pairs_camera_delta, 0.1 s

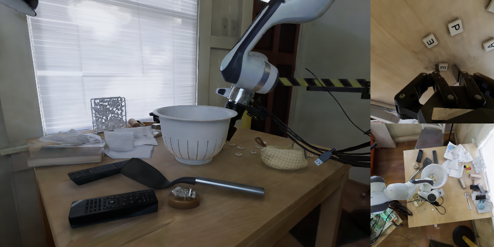R 128 79 819, -36 91 19, 8 23 -97, 35. Camera 275, 1 -97 -23

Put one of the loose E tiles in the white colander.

position x=-1 y=+0 z=+3 rotation rx=+0.0 ry=+0.3 rz=-0.6 grip=-35
